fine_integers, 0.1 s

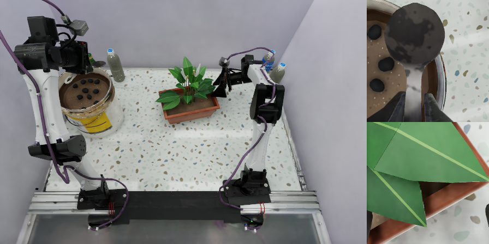R 468 -217 113, 17 91 -38, 93 -28 -24, 85. L 376 285 382, 70 -26 -66, -32 -95 3, 12. Camera -204 10 951, 50 -6 -86, -8 -100 2
46831,-21680,11320,-17713,-11111,-9574,8492,37602,28521,38209,26956,-4209,12010,1182

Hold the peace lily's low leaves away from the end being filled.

45922,-20938,11507,-17106,-11193,-9063,8477,37603,28519,38209,26936,-4219,12008,52
